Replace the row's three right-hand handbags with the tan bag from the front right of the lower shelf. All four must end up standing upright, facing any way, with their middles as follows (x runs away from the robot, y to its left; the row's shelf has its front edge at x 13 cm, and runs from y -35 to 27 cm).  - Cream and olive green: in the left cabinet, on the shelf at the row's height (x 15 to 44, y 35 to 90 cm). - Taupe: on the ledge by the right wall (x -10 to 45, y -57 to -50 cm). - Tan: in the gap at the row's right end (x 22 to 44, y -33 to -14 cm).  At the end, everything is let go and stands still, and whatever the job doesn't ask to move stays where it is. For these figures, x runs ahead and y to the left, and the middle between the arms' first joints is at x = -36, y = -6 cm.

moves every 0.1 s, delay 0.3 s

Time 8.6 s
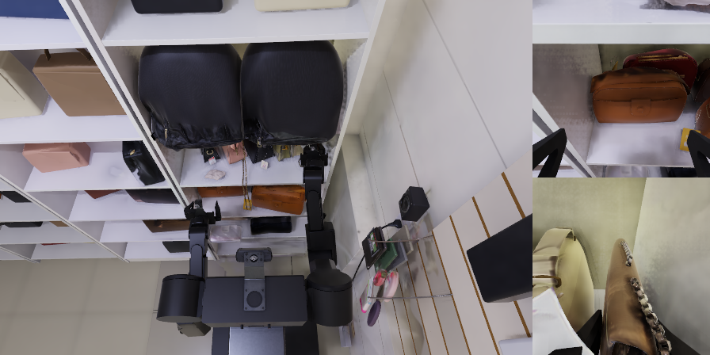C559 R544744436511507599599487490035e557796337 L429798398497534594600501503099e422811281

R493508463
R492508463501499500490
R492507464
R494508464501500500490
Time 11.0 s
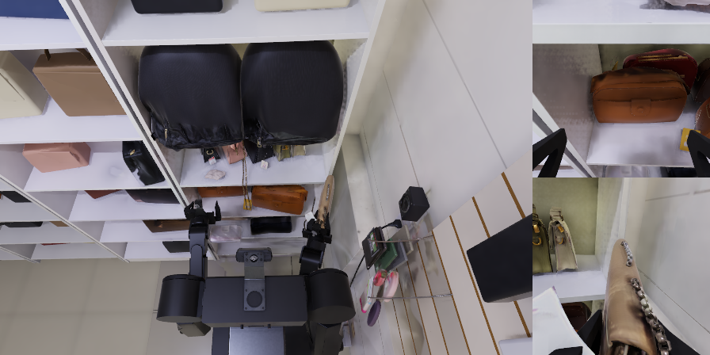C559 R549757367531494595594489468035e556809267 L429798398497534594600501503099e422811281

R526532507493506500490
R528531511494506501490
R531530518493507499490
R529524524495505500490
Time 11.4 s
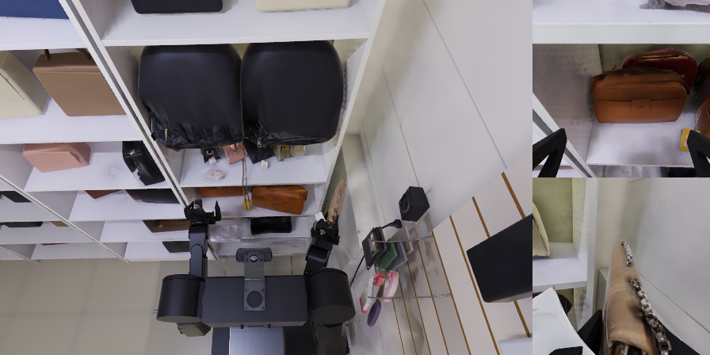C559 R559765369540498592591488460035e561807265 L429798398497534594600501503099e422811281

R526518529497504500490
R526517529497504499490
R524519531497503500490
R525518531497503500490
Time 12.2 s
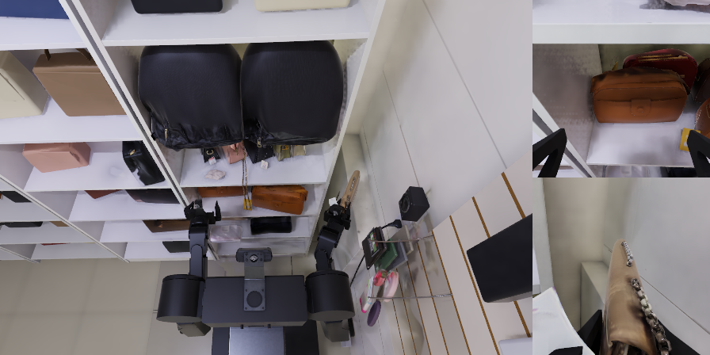C559 R575775389547502588588487454035e569808280 L429798398497534594600501503099e422811281

R528515530496498499490
R530513529496497499490
R530511529497495499490
R531511529497494498490
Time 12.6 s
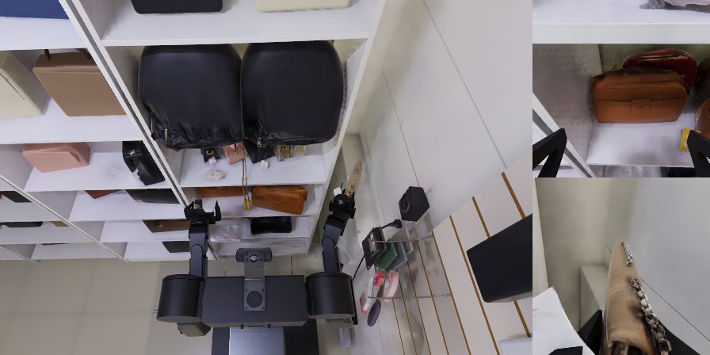C559 R581778402543503590589486457035e574806290 L429798398497534594600501503099e422811281

R532510528496494498490
R532510528496494499490
R532509526497495499490
R530509522497496500490
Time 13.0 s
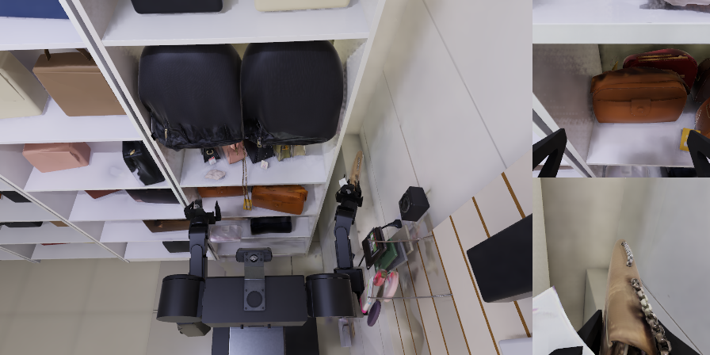C559 R588779415532503595594484469035e583801297 L429798398497534594600501503099e422811281

R527510517497497500490
R521509508
R518512505497501501490
R514514505
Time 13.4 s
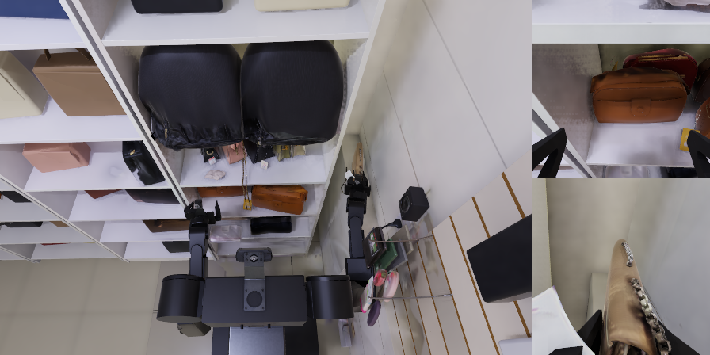C559 R594779425520504598596481481035e592795303 L429798398497534594600501503099e422811281

R516515505498500502490
R514513504
R512511502
R510510501
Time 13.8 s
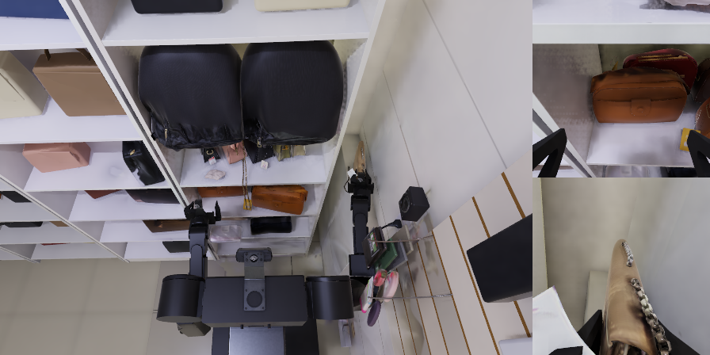C559 R597782428517505598597480484035e594793305 L429798398497534594600501503099e422811281

R508511500
R508514499
R507516499
R506514498
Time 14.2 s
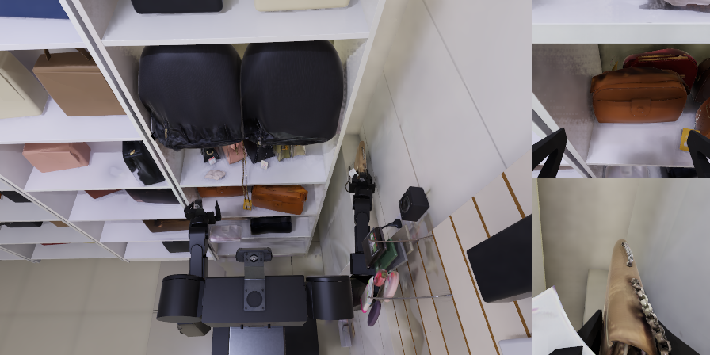C559 R599784430517506598597480485035e594792306 L429798398497534594600501503099e422811281

R505513498
R505513498
R505513498
R505513498
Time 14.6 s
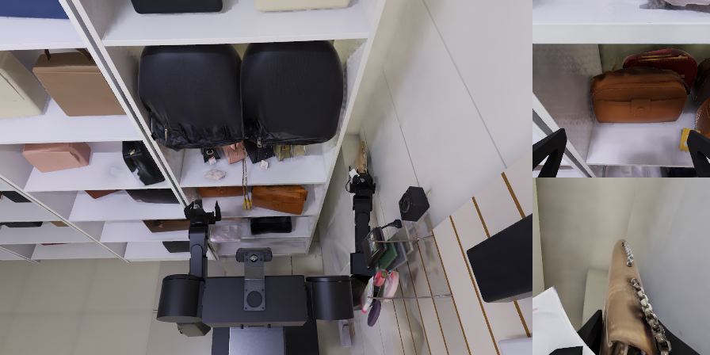C559 R600784430517505598597480484035e594792306 L429798398497534594600501503099e422811281

R505513498
R504511498
R504510498
R504510498
R504509498
R503506499
R503505499
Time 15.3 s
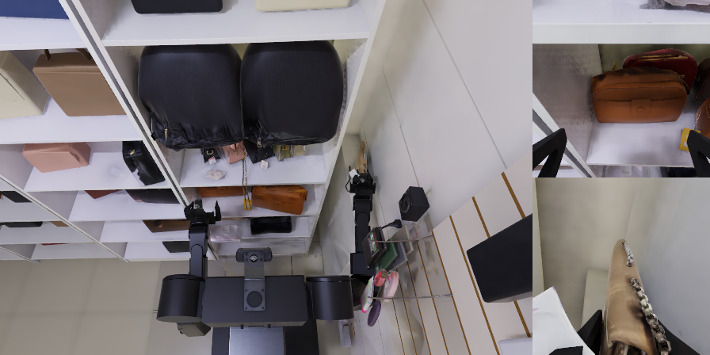C559 R600785430517504598597481484035e594792306 L429798398497534594600501503099e422811281

R503504499
R503504499
R502504499
R502504499
R501503499
R501503499
R500502499500500499524
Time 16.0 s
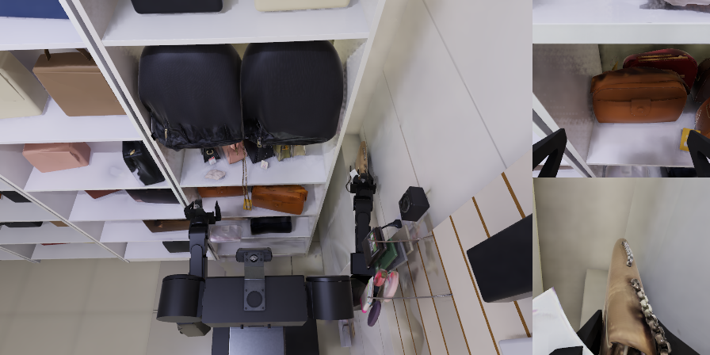C559 R600785430517505598597481484035e594792306 L429798398497534594600501503099e422811281

R500502499500500499524
R499500500500500500521
R494493501
R495490502502498499500
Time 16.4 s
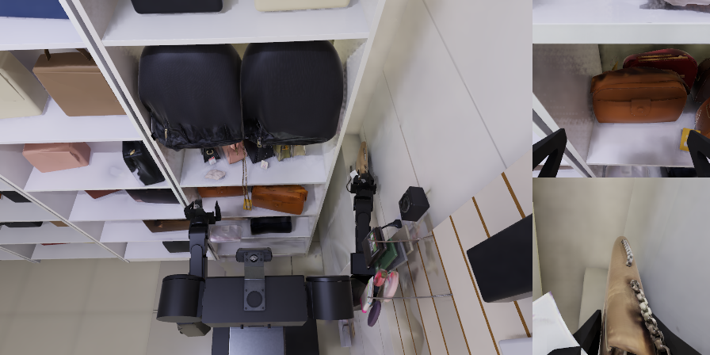C559 R601787430518506598597481483045e594792306 L429798398497534594600501503099e422811281

R496492502
R496493502
R496495501
R497496501
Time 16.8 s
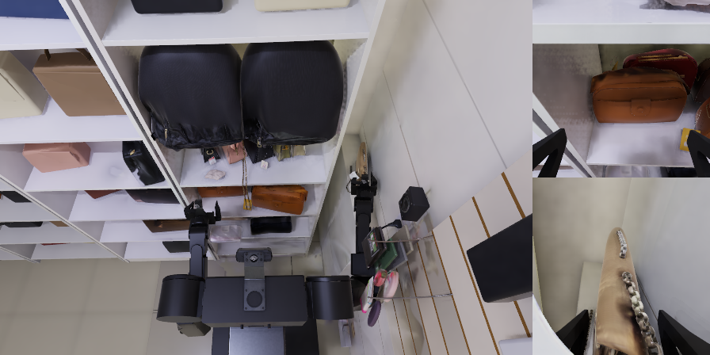C559 R602788429519507598597481483057e594792305 L429798398497534594600501503099e422811281

R496497489501501501500
R494497477501503502500
R492498466502504502500
R490502463501504503500
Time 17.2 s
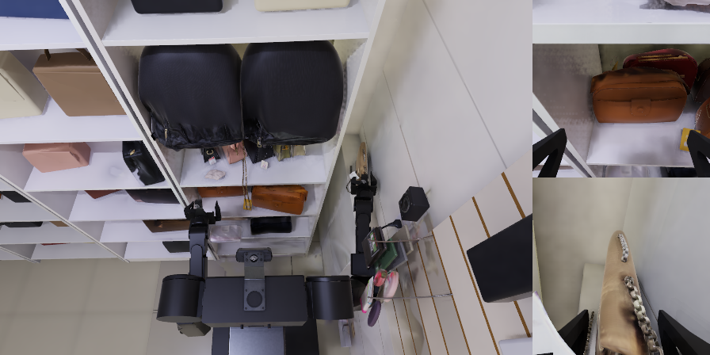C559 R601787429519506598597481483057e594793304 L429798398497534594600501503099e422811281

R482500466501504504500
R478494468502504503500
R478494477502502503500
R475496480502502502500
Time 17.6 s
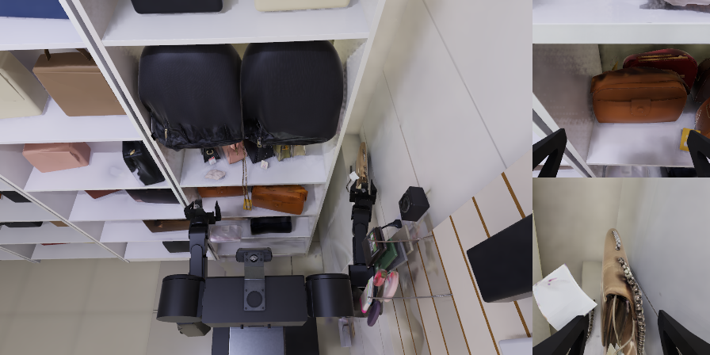C559 R600786417525506597596485477057e592796295 L429798398497534594600501503099e422811281

R473497480501503502500
R467499481501501503500
R465498482501500503500
R464496483
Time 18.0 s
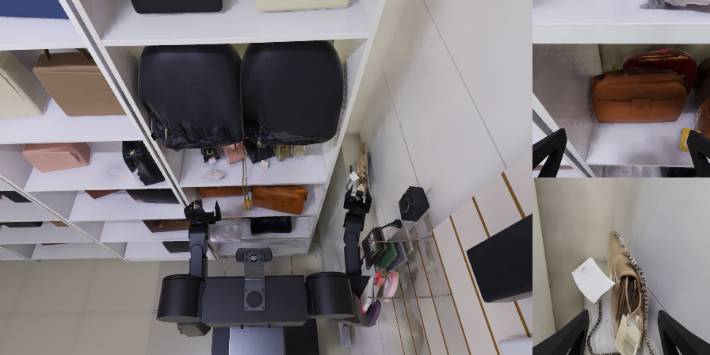C559 R593783408530504595595488470057e585800288 L429798398497534594600501503099e422811281

R474497489
R474495492500497502500
R473492491499497502500
R463485492500494502500
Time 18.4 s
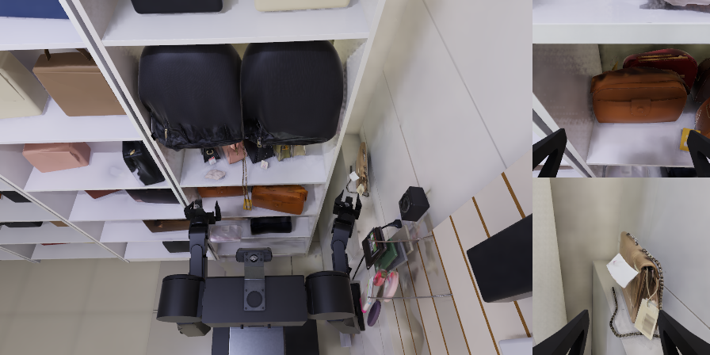C559 R581782401532504595595491469057e578804284 L429798398497534594600501503099e422811281

R463483495499493502500
R467479499499491501505
R468476502500490500505
R469471505502490500505
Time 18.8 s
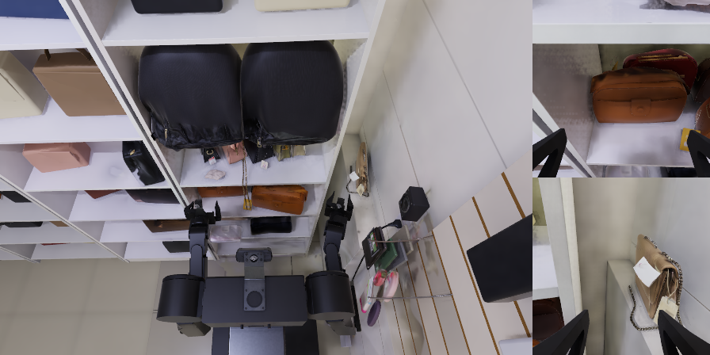C559 R571778398527507596596492473057e574806284 L429798398497534594600501503099e422811281

R469471505502490501500
R470472504500490500500
R470472505500490500500
R471470508501489500500
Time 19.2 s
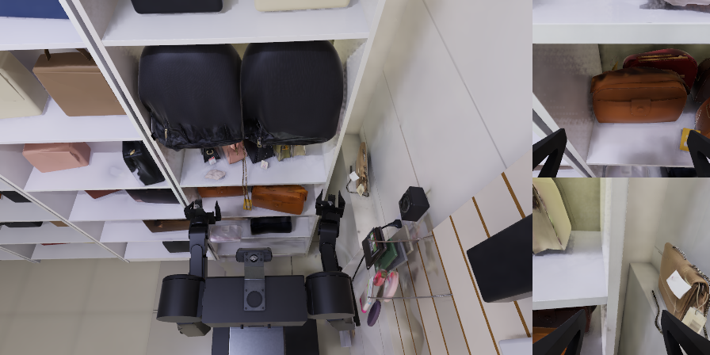C559 R559771398515509598599493485063e574806289 L429798398497534594600501503099e422811281

R472472510501488500500
R477473515500487498505
R481475520499487498505
R487477527500490497500
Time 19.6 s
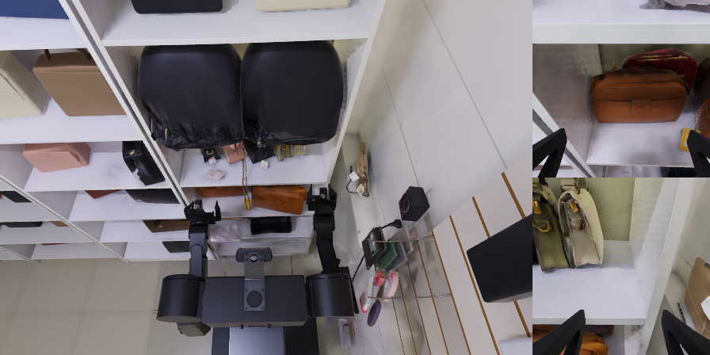C559 R547761400501511599600494500063e575805299 L429798398497534594600501503099e422811281

R489485532499492498500
R490495535497495499500
R493498536497498498500
R495502525497499499500
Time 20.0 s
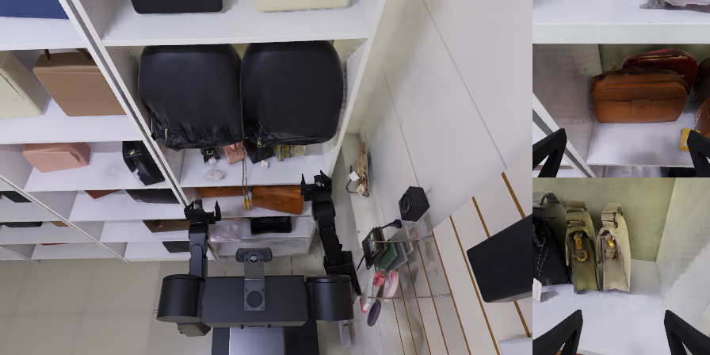C559 R538750407483510598598492518068e578800314 L429798398497534594600501503099e422811281

R496504522
R494504521
R492502523
R493500519
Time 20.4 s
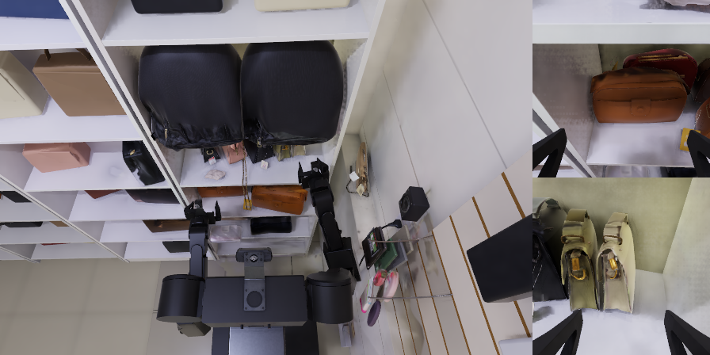C559 R536747418481512597597490520068e578795325 L429798398497534594600501503099e422811281

R495503515
R496504513
R495503512
R495502512
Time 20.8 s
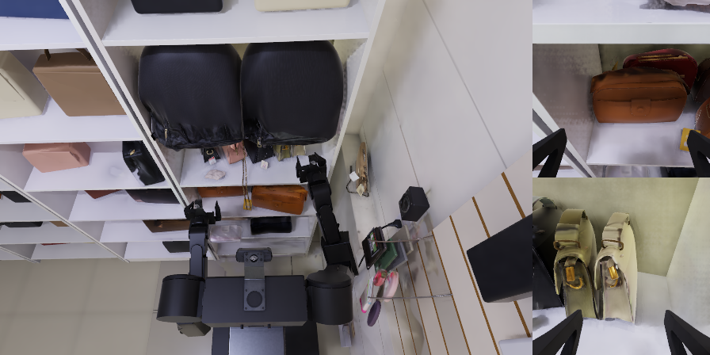C559 R535747424480513597597491521068e576794329 L429798398497534594600501503099e422811281

R494501511
R496502511
R495503509
R497503506
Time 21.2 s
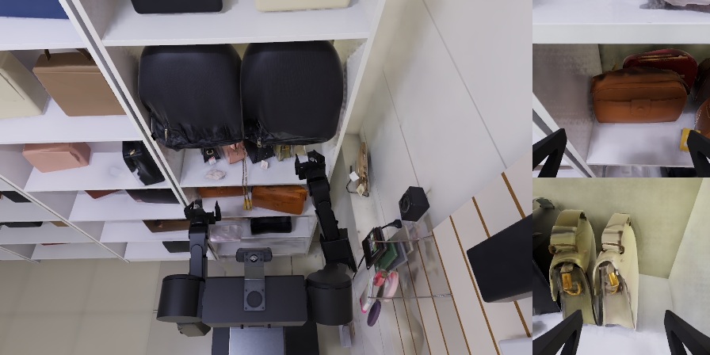C559 R534747427480513597597491521068e575793332 L429798398497534594600501503099e422811281

R497502504
R497502504
R497502504
R497502504
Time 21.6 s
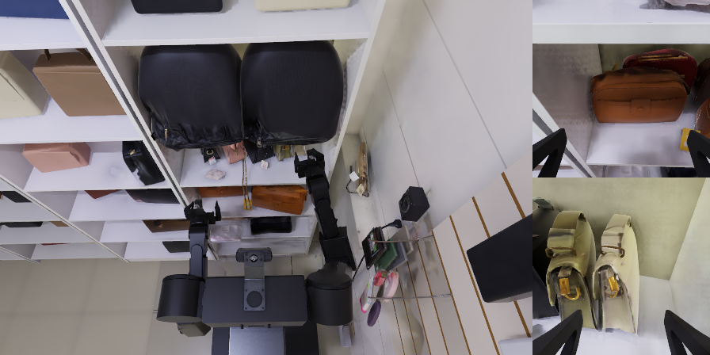C559 R533747429480514597597492521068e574792333 L429798398497534594600501503099e422811281

R498501502
R499501501
hold
hold
hold
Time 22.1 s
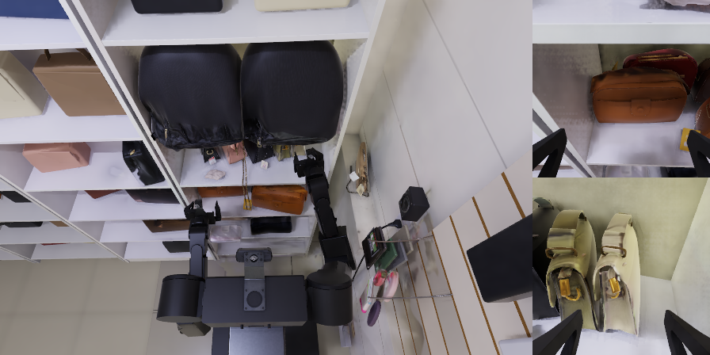C559 R533747429480514597597492522068e574792334 L429798398497534594600501503099e422811281

hold
R498499509
R496497517500498500500
R495496522
R497497523
R496501523499499501500
R496503522
R499506521
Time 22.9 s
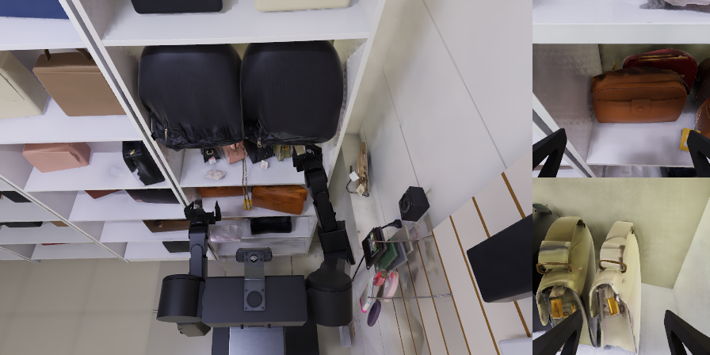C559 R531745436479513597597491523068e573789338 L429798398497534594600501503099e422811281

R499507520
R498509518
R500513518
R502517520
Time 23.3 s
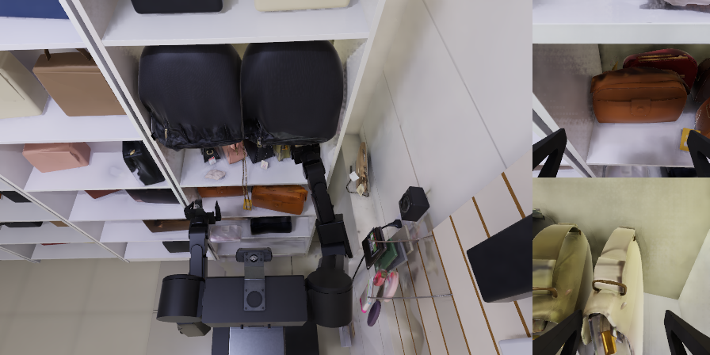C559 R530745444477512597597491524068e571786343 L429798398497534594600501503099e422811281

R502518519
R500519516
R499520516497500499500
R499517509497500499500
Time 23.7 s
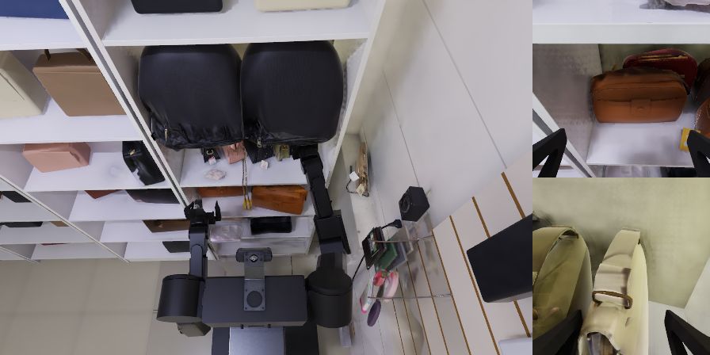C559 R528746450476511597597491525068e569785346 L429798398497534594600501503099e422811281

R499514504497500499500
R499510501
R499509500
R499509500498500500460
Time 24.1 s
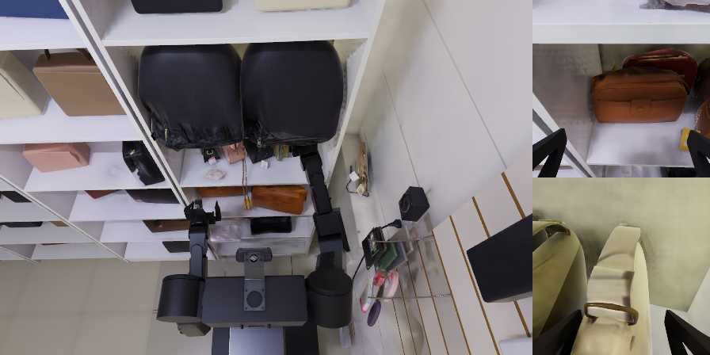C559 R528749455477511597597492524068e568783348 L429798398497534594600501503099e422811281

R499508500498500500460
R503504501499501500460
R504504501499501500460
R504504501499501500460
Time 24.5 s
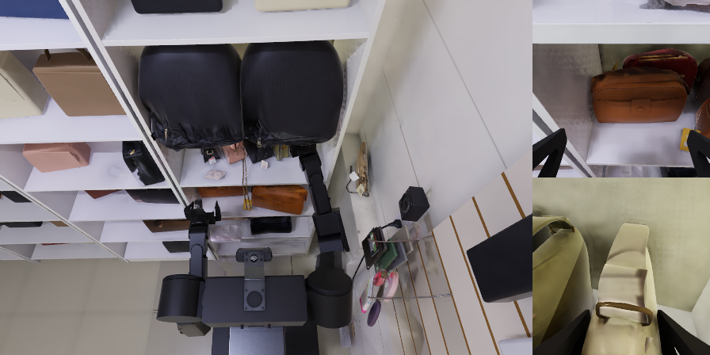C559 R527750455476512596596491526054e568783348 L429798398497534594600501503099e422811281

R504504501499501500460
R503503500
R502504500
R504496497501501500490
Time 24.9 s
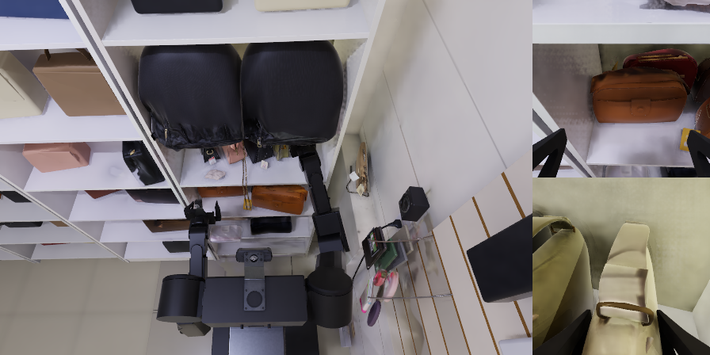C559 R527750455476512596596492525053e568783348 L429798398497534594600501503099e422811281

R506489494502501501490
R506484491504501501490
R506480489505501501490
R505481491505501501490
R504481493505501500490
R503482494505500500490
R502482495505500500490
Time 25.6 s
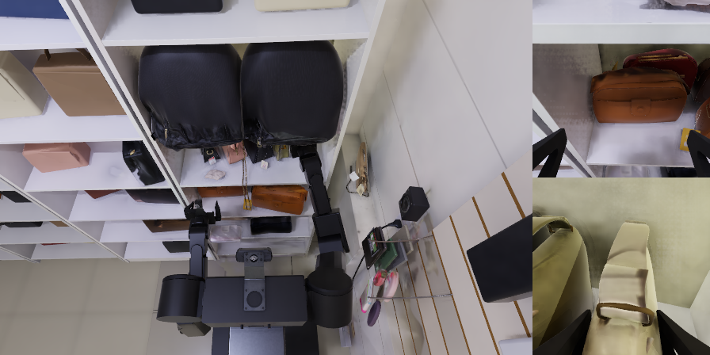C559 R528750454477513596597493524053e568784348 L429798398497534594600501503099e422811281

R502482495505500500490
R502483495505500500490
R502485496504500501490
R502487497503500501490
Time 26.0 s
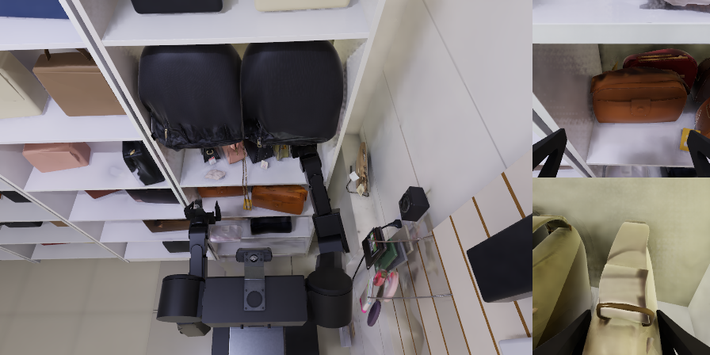C559 R528750453477513597597492524053e568784347 L429798398497534594600501503099e422811281

R500492498
R499495500
R500496500
R500497500
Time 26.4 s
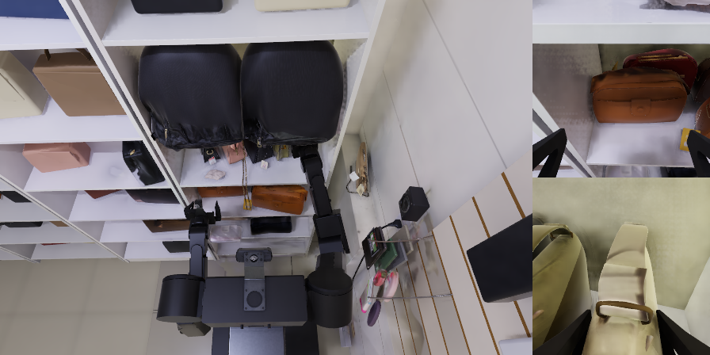C559 R529747452477510597597492523052e568784347 L429798398497534594600501503099e422811281

R500497500
R500497500
R500497500
R500497500
R500498501
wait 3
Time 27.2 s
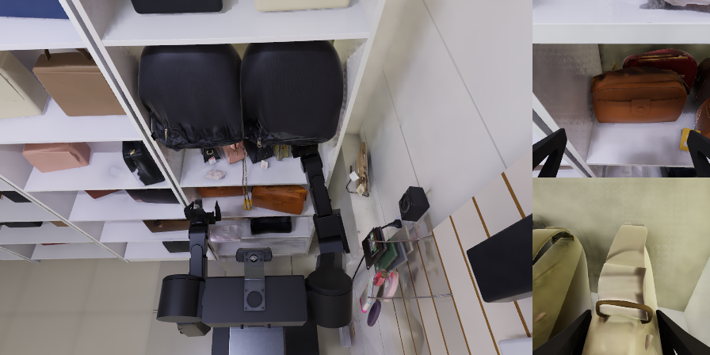C559 R529746452477509597597492523052e568784347 L429798398497534594600501503099e422811281

hold
R502501487 L496495497501504500500
R503501475 L492489494501508499500
R505501464 L480483490502510502500
R505504461 L476478490504511503500
R504504463 L479480490503509503500
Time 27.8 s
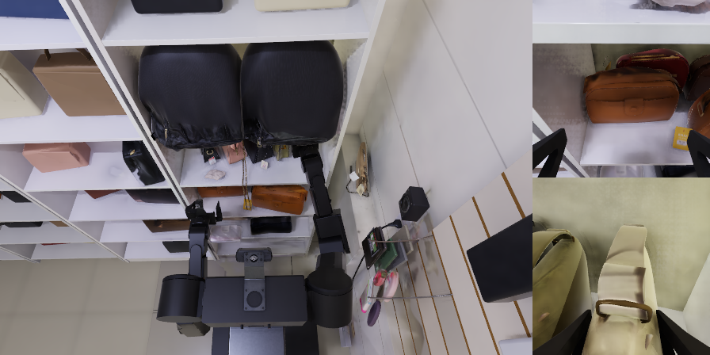C559 R529745450478509597597492523052e569785346 L431797398503534594600498497099e420810281

R503503463501499499490 L480481490503510502500
R503500462 L483479489503512501500
R504502464 L478482490502509503500
R504504464 L480481491503510502500
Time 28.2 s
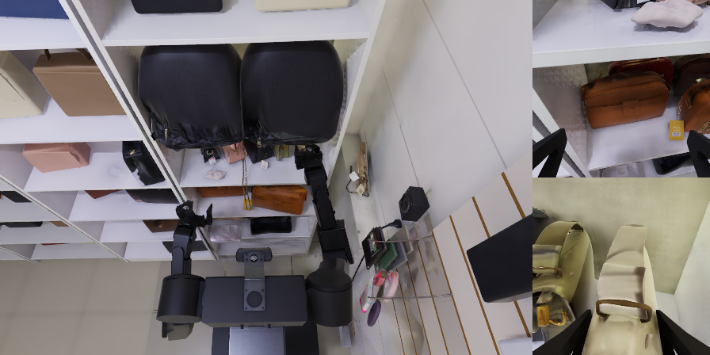C559 R532745436478509597597491523052e572790337 L426791394519531593598498480099e405805278

R503503461 L482482490503512501500
R503502463 L478486492501510502500
R501503463 L478489493500509502500
R500503462500498500490 L482487492501511501500
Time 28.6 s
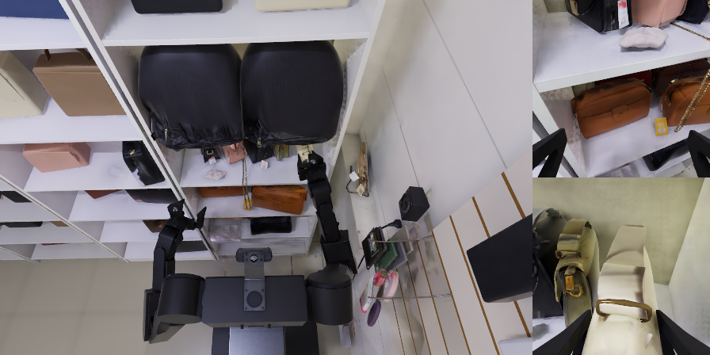C559 R534744423478509597597491523052e576794329 L422782389537526589592498462099e391798275

R499503463 L482488492501509501500
R493504464500495500490 L482487492501510502500
R486505464500492500490 L486484489501514500500
R489504473500494499490 L485490495501508502500
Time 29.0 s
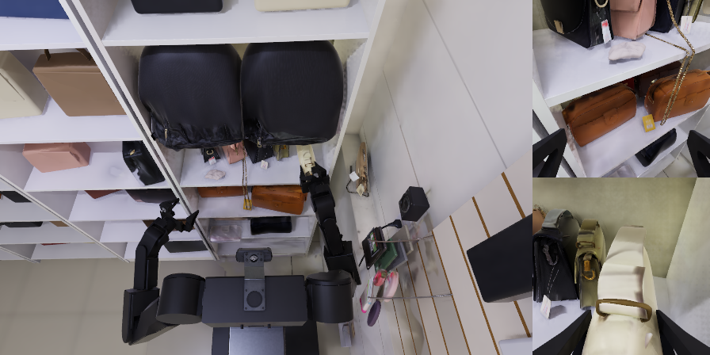C559 R535743409477507597597490524052e578797320 L417776385553524582584499446099e379788273

R485504477499493500490 L486489495501508502500
R478505477499490500490 L494483488502515499500
R471506474499487499490 L492480489502516502495
R468507474498486500490 L493481491502516501495
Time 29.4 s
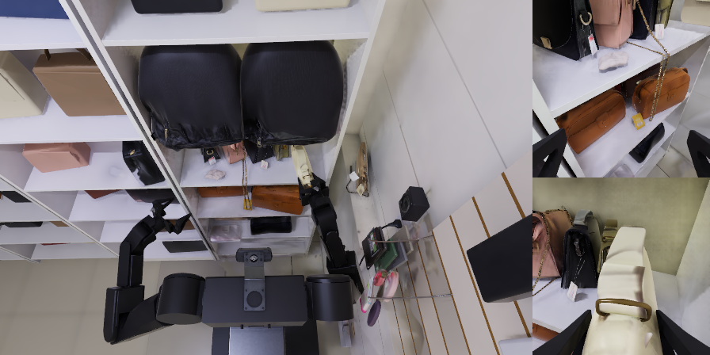C559 R531743398469506595594490531052e581799313 L414770380567521572573501432099e369778274

R467508475498486500490e494505493 L498481489502517500495
R467507476498485499490e492506494 L497482490502516501500
R467507478498485500490 L497481490502516501500
R465506479498484501490 L498479490502516500500
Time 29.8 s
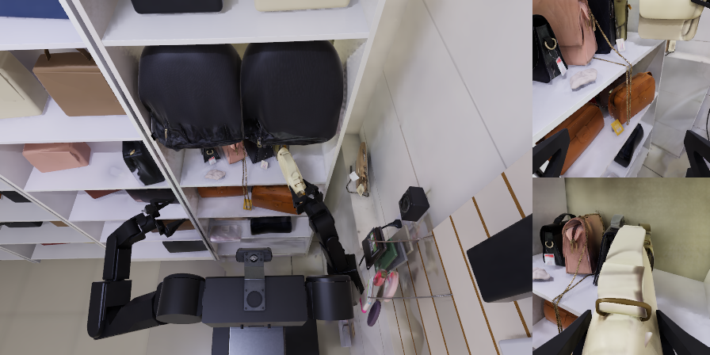C559 R522743389454506589588490546052e582799311 L415761373583517553553504415094e362767277

R462506480497483501490 L498481490502516501495
R462505483498482501490 L497481491502515501495
R461502487499481501490 L497486494501511501500
R463505494498481500490 L497490497501507501500
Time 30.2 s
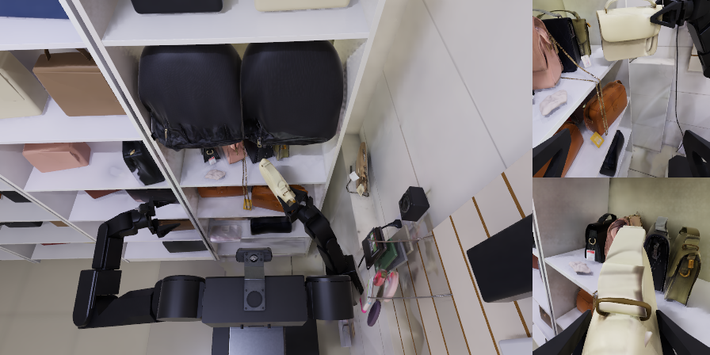C559 R510744381437508577576489564052e581799312 L416753366595514529528507404091e356756284

R463508499497481499490 L498495499500503500500
R464509501496482499490 L497498502
R464508501496481500490e485496526 L497498502
R463507501496481500490 L497499502
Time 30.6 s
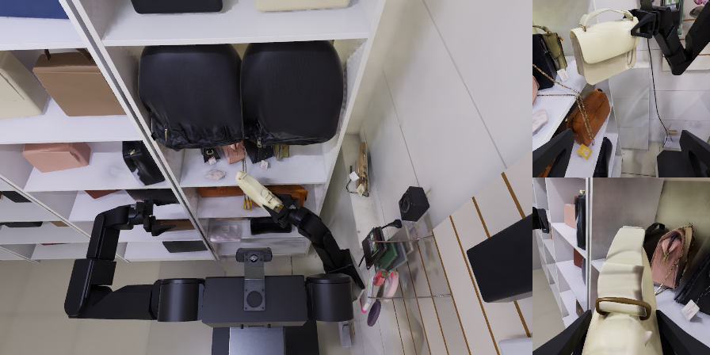C559 R496743373418507557556487582052e580797318 L416748362598513514513509401087e353748289

R463507503496482500490 L497498501
R463507502496482499490 L497498502
R463508502495482499490 L498498501
R466508502496483499490
